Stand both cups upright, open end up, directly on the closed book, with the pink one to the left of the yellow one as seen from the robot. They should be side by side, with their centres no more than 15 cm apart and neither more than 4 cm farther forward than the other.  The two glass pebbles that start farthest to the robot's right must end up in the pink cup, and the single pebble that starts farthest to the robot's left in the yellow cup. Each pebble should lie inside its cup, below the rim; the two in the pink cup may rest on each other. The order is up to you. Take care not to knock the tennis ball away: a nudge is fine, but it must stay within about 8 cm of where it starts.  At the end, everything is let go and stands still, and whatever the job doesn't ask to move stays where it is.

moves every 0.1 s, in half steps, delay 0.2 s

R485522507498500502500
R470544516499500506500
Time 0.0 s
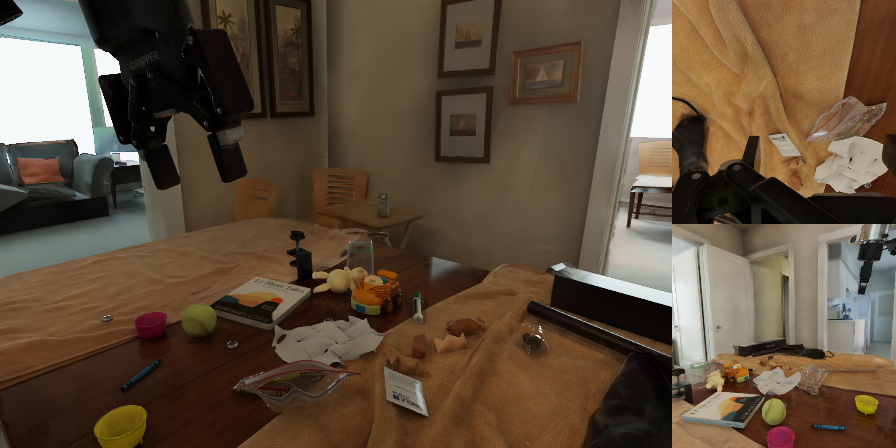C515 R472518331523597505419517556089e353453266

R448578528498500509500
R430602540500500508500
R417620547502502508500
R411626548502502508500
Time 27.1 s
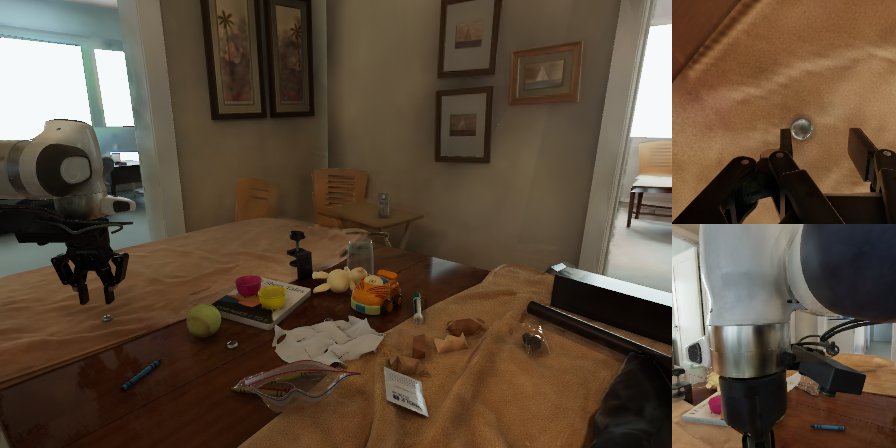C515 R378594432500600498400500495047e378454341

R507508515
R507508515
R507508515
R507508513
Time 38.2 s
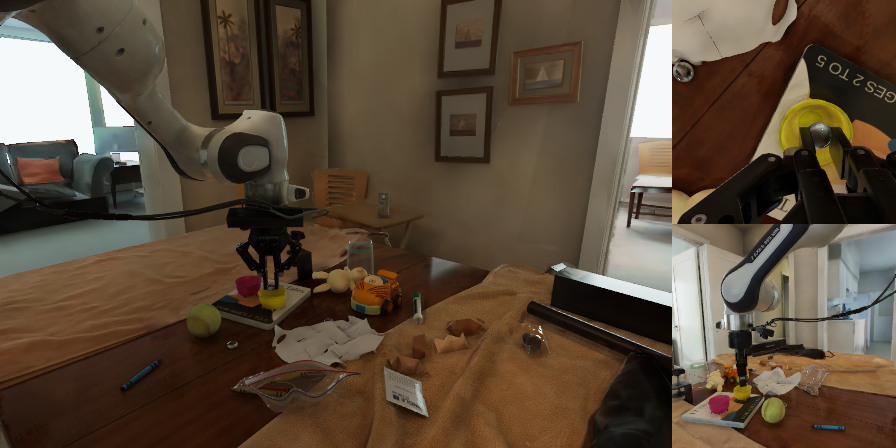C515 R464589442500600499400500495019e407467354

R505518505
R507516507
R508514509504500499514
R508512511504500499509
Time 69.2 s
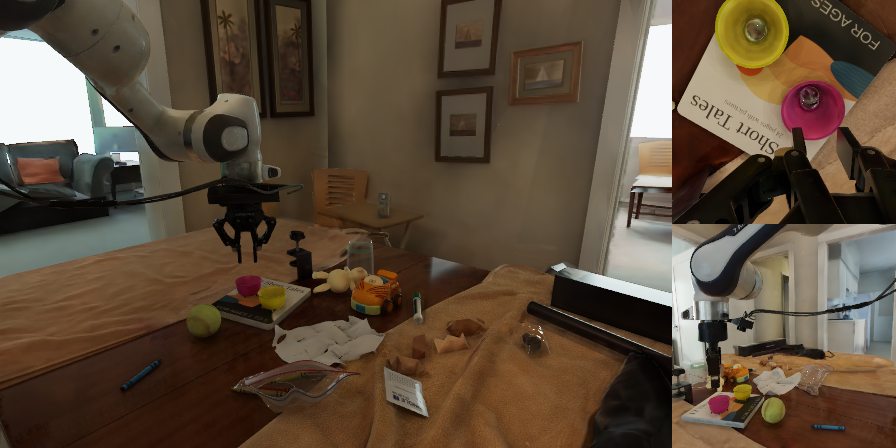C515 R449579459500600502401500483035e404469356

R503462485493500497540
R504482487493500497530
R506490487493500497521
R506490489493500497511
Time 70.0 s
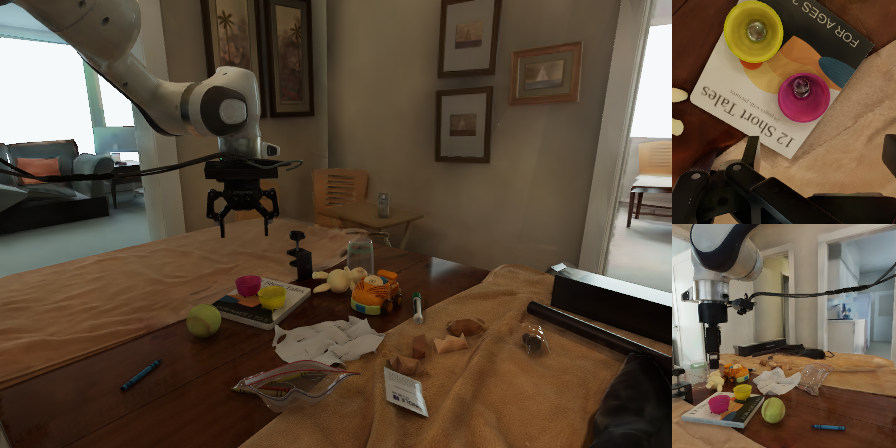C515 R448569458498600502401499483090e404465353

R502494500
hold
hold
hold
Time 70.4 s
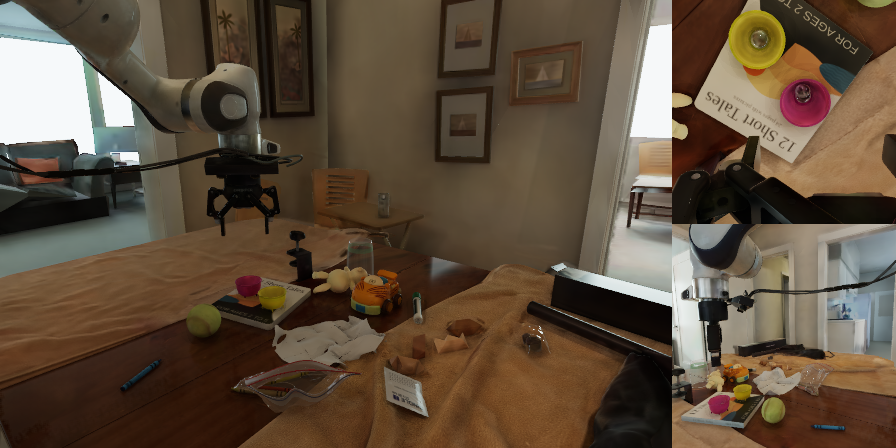C515 R449567458500600499401499483090e403465353

hold
hold
hold
hold
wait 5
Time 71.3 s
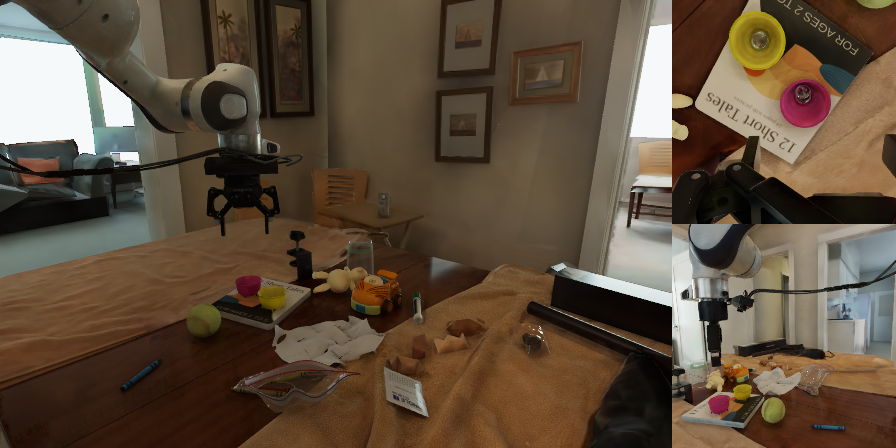C515 R449568457500600499401500483090e403465353

hold
hold
hold
hold
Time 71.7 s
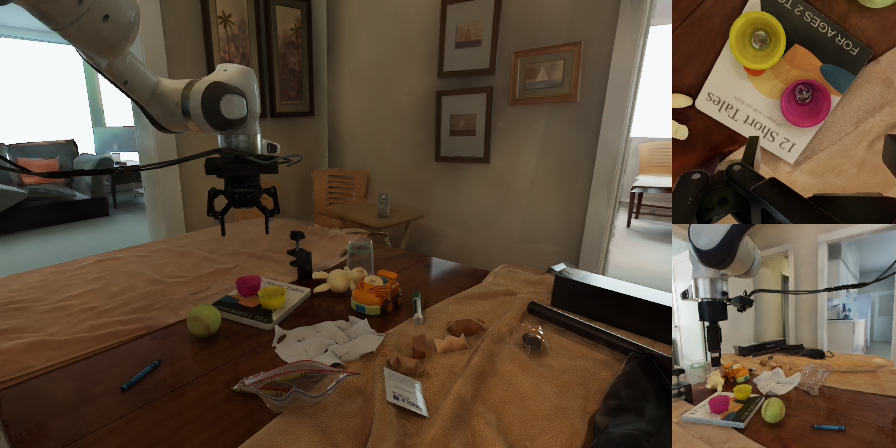C515 R449568458500600499401500483090e403465353

hold
hold
hold
hold
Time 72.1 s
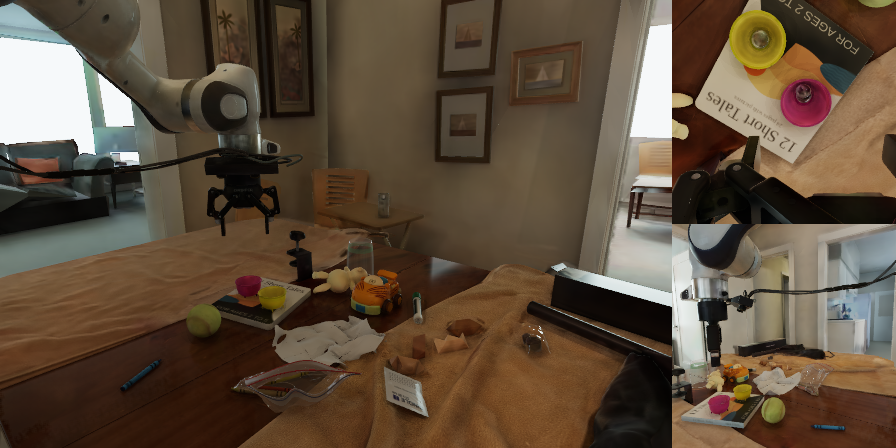C515 R449568458500600499401500483090e403465353

hold
hold
hold
hold
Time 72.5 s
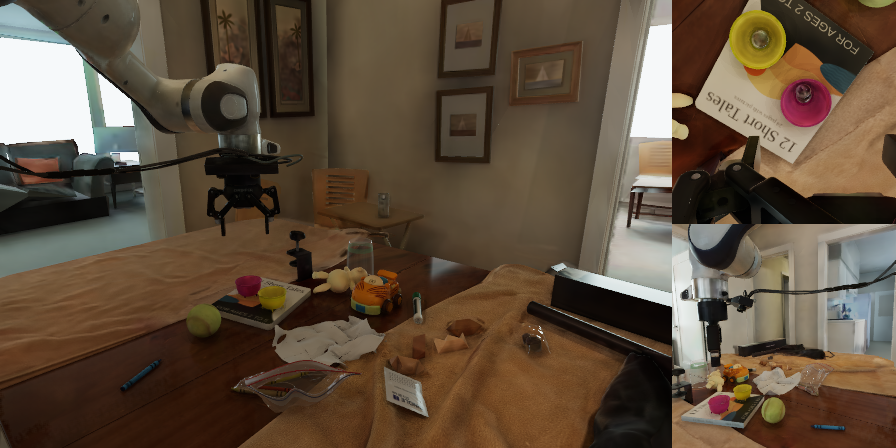C515 R449568458500600499401500483090e403465353

done
